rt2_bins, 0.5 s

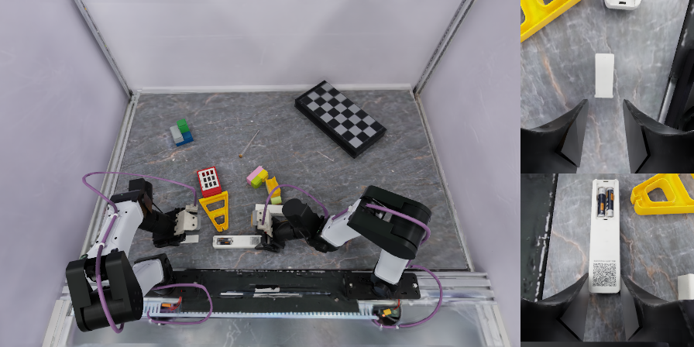R 128 45 20, -3 89 -46, 100 2 -1, 36. L 133 282 43, 3 -49 -87, -100 -8 0, 42. Camera -161 7 953, 49 3 -87, 1 -100 -3

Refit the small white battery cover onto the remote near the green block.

0 128 128 128 128 128 128 180 129 128 115 128 129 125 128
